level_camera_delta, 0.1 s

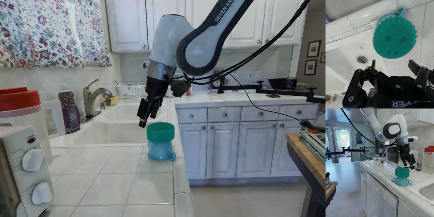R -61 188 544, -28 95 14, -34 4 -94, 88. Camera 305, -1 25 97, 100 4 0

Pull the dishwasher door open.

R554473466520477492501
